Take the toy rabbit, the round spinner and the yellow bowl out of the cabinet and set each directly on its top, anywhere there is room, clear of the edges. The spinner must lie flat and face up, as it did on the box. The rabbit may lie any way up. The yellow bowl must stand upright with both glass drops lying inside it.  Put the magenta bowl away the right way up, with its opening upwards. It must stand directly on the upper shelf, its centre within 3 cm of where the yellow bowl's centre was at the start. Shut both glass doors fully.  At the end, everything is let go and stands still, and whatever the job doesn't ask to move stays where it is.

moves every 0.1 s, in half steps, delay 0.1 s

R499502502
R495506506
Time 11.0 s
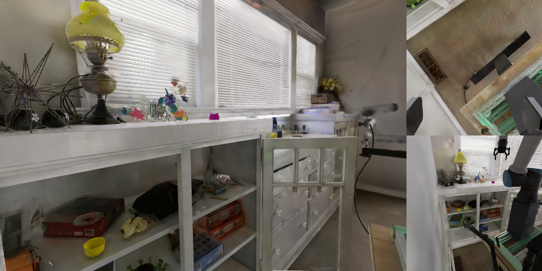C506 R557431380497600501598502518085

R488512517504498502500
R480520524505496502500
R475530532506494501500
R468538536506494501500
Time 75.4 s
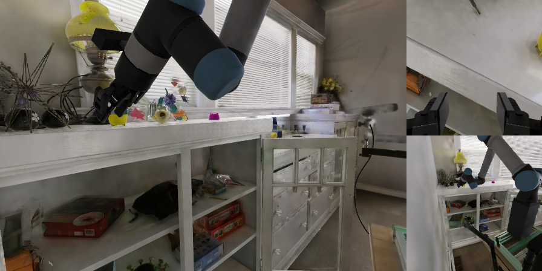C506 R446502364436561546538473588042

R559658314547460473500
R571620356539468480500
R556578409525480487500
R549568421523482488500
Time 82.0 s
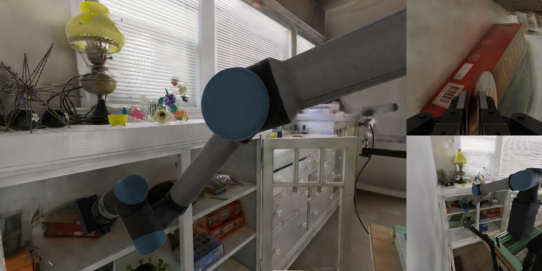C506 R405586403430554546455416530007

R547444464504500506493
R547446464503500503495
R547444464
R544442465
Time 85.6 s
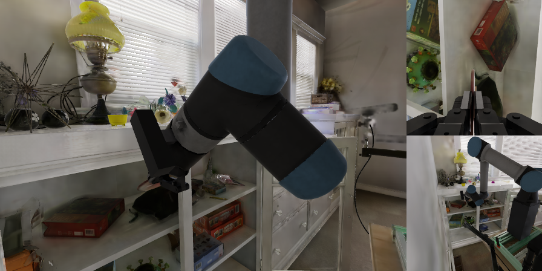C506 R474533349446560559459420544003

hold
R500490515
R497454556498500499497
R503406611496500498497
R516358660
R541332687496498498497
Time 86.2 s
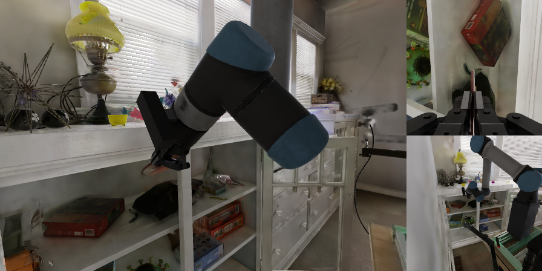C506 R475519365446562558458421545003

R568320690
R592326675501496503497
R599346645505498504497
R590380606507498503497
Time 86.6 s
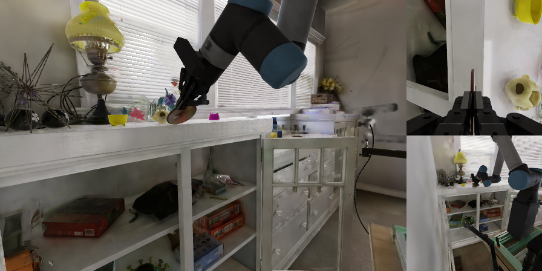C506 R489488396444561557459421544003

R564424564
R532468527
R508494506
hold
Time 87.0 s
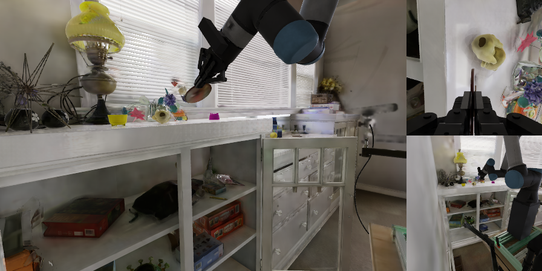C506 R497479404444559558459419543003

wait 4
R491508529
R469522602
R454538696498502499497
R458552760
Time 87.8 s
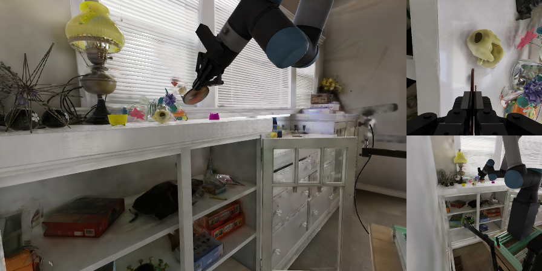C506 R492482419444559558459420543003

R481554759498504499497
R498542690
R505522592
R503508523
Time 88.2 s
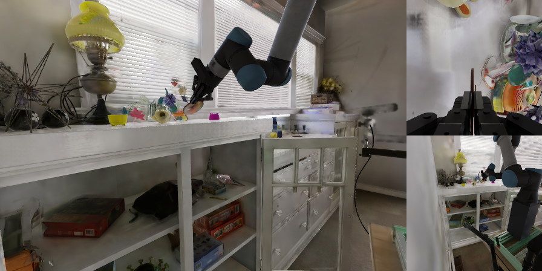C506 R490489455445560558459420544003

hold
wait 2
R498510504
R495518506
R494524508
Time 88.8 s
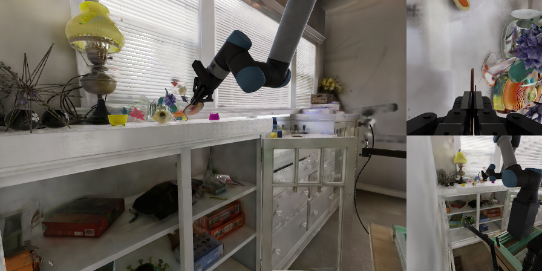C506 R490490456445560558459420544003

R492524507
R492524507
R492524507
R500526500491500491514
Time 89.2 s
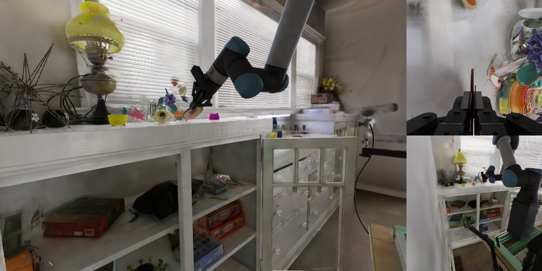C506 R489494457445560558459420544003

R505530494480500480506
R509532491472500474515
R505530494472500474500
R508522493477500479513
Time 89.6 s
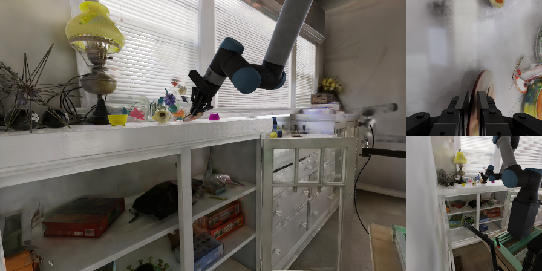C506 R490501456455575548449434555018

R509516489482500481505
R514506484492500490505
R514498482
R530470478504502502500
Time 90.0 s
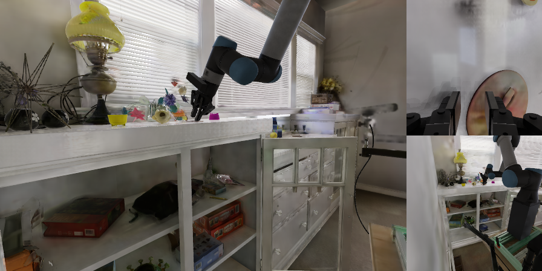C506 R493504453461582542444443560023

R542446475505506502500
R548436486513520506500
R542444499517532510500
R540452509523540512500
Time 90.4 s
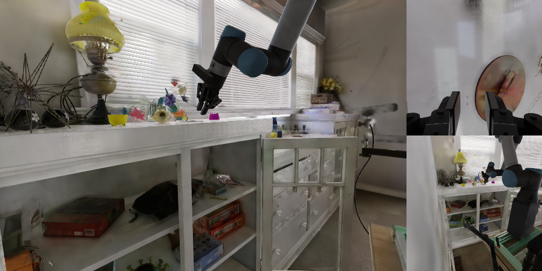C506 R500496450464578550452438562023

R539452506523540512500
R539452506523538512500
R538452504523538512500
R538452504523538512540
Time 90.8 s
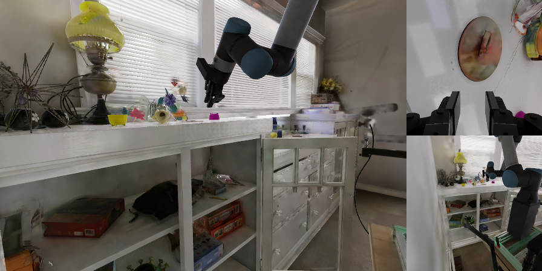C506 R507488452473568568472426562023

R538452504523540512540
R525470503516526509540
R511488500507512503540
R501502498500500500536
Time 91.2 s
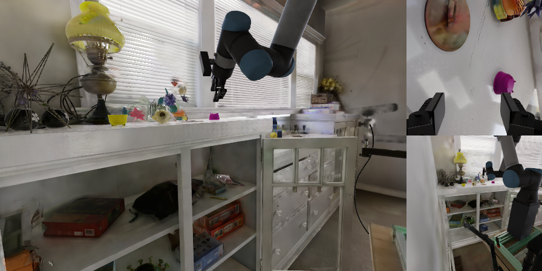C506 R512482452482559579487419557061

R499502497500500500524
R501500498500500500512
hold
hold
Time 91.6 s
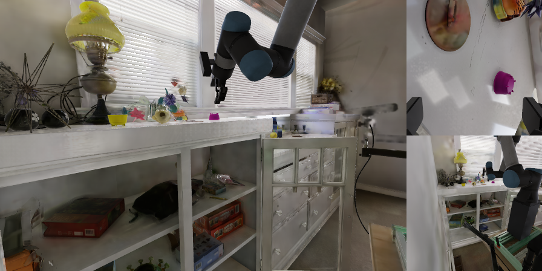C506 R512483452482559579487419557085

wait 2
R498500505500500504500
R494502519499504513500
R488508541497508527500
R485512563495512541500
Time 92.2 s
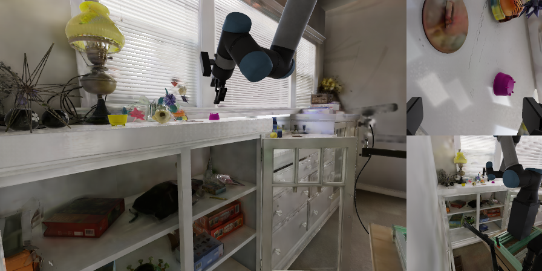C506 R511483455480558579494419558085

R485518583493514556500
R486518599491518564500
R493520609490518572500
R499520614488518576500
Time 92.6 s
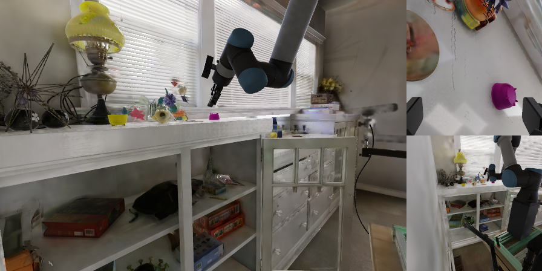C506 R508485471467552579529426561085

R510520614487514578500
R519520609485512577500
R529520603486510575500
R538522592485508572500
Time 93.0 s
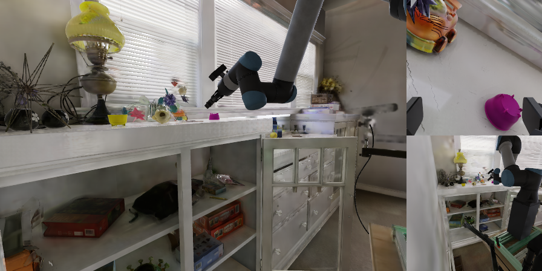C506 R511488490451538578564455562085

R543522581486504566500
R548522565485500557500
R546520554487498549500
R542518539489498539500
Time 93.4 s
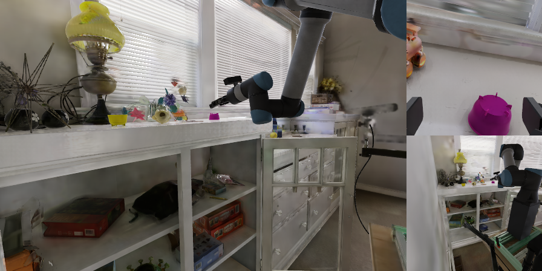C506 R519491503440524576576487564085

R533516528491498529500
R521514516494500517500
R509510509496500509500
R504506502
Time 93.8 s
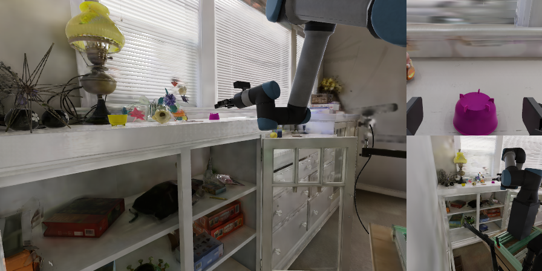C506 R523493507437518575576500564085

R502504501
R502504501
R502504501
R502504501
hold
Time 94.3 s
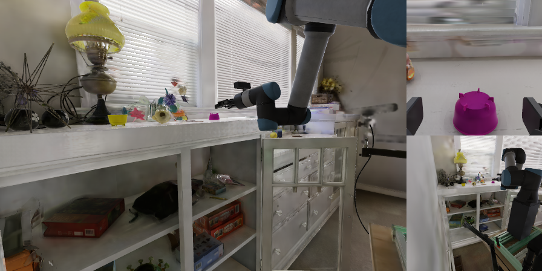C506 R523493507437518575576500565085

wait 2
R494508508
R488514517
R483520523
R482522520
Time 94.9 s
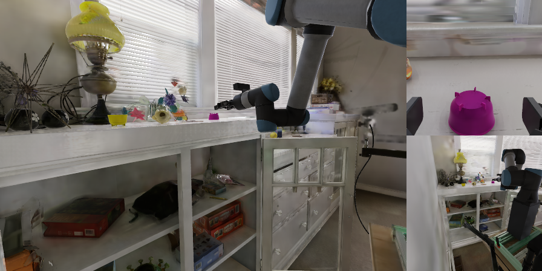C506 R522495509437518575576500564085

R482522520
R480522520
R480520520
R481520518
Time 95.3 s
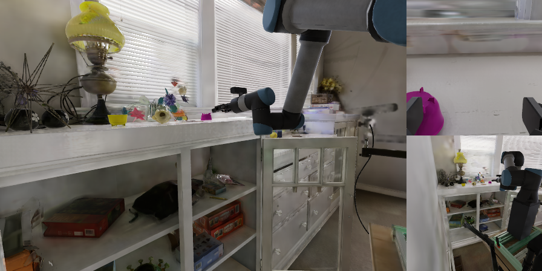C506 R519499513437518575576500564085

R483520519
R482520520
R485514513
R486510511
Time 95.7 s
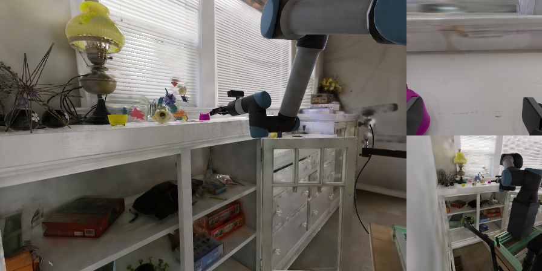C506 R516502516437518575576500564085

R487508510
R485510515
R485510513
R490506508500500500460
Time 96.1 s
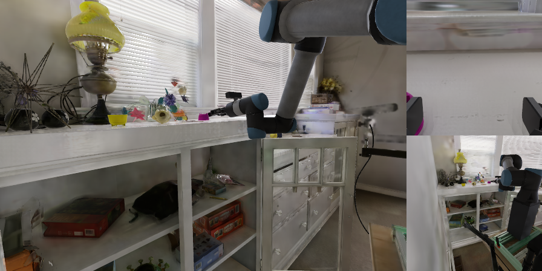C506 R514503519437518575576500564085

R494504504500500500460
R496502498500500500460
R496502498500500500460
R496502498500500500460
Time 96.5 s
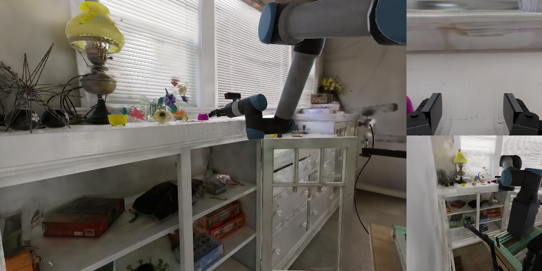C506 R514503519437518575577500564042

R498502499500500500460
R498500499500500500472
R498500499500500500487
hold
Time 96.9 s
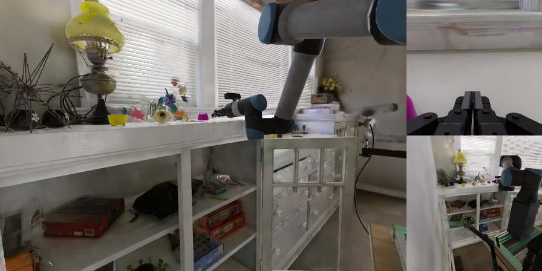C506 R514503519437518575577500564001

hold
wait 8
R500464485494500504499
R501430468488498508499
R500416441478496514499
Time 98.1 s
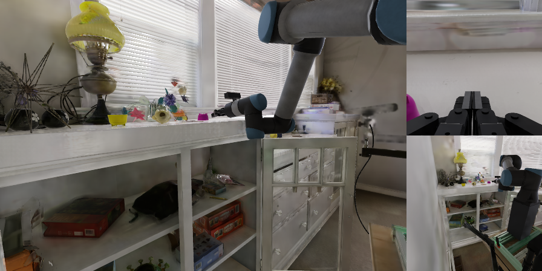C506 R514499517436520574576504564001

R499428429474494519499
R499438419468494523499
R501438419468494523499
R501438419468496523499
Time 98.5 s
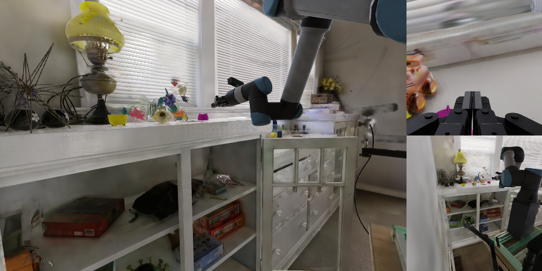C506 R513488503431525568572526564001

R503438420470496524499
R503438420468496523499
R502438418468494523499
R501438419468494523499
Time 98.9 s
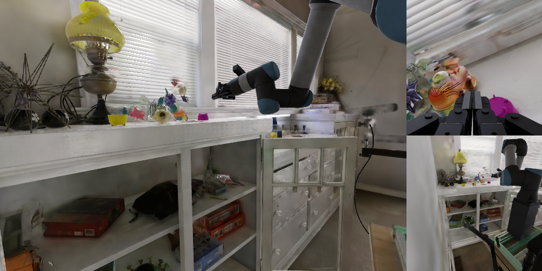C506 R513478488425528560565548559001

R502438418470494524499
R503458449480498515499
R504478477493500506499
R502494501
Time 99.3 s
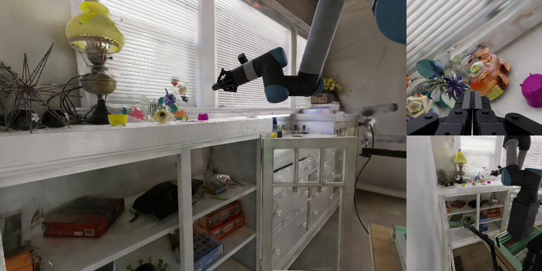C506 R513472478421528555559562552001

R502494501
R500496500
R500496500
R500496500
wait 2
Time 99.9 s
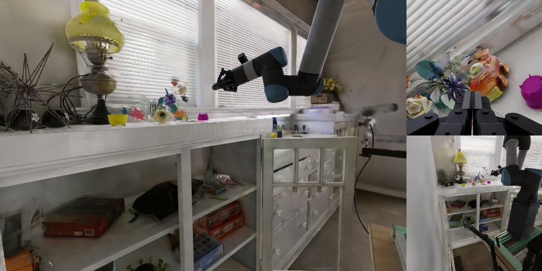C506 R513471478421528555559562553001

hold
hold
R499508508507500494515
R498518514513498490515
R496526523519498487515
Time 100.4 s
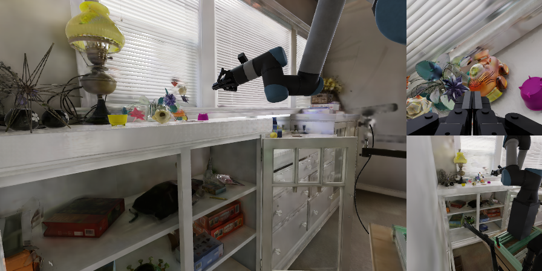C506 R513472479422528556560558555013

R497522516514500489500
R497524516514500489516
R497526516515500487516
R495532522519498487515
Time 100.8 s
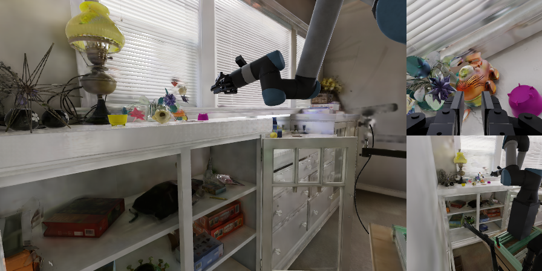C506 R513475482424528559564548561029

R496526518514500489500
R495526515514500489516
R497528516515500487516
R495532522520500485515
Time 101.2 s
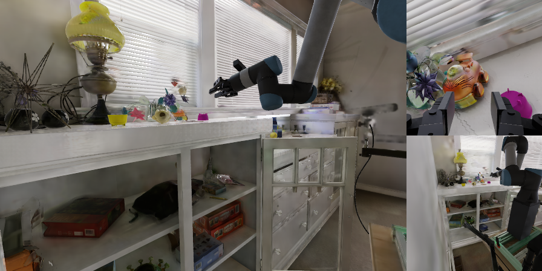C506 R512479485426527561567536565045

R496528518514500489500
R495526515514500489516
R495528515514500489516
R495534520517498486515
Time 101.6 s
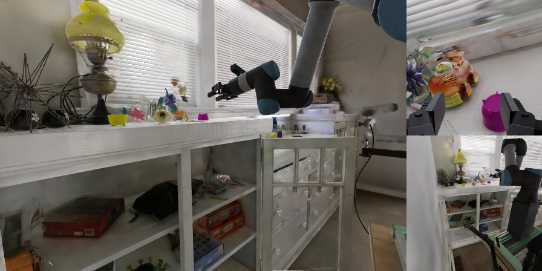C506 R512483489428527564569524568061

R495528515514500489500
R495528515514500489522
R494528517514500489522
R494532519515498487521
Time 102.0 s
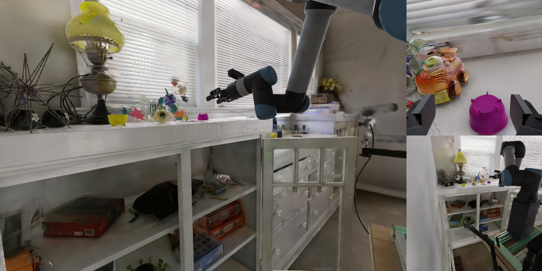C506 R511486492430525566571513570077

R494530517514498489508
R495522511510500493500
R493520510504500495500
R491520509
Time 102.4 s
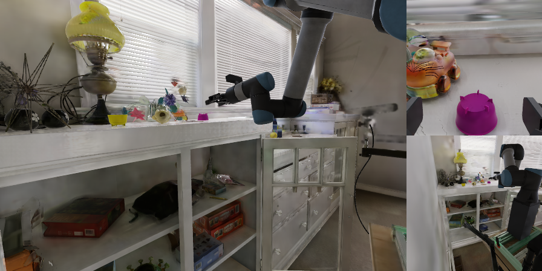C506 R510489495431524568571504571085

R489522510501500498500
R490522508
R490522507
R492520507501500498500
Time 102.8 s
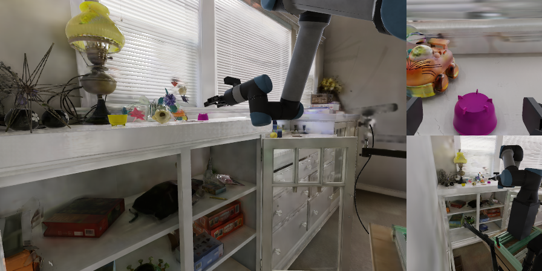C506 R509492496431524568571503571085

R493520506
R493518506
R494518504
R493516506501500498500
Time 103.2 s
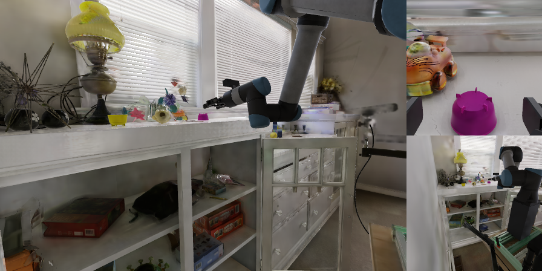C506 R508493498431524568571502571085

R494516504
R494516504
R497516503
R497514503
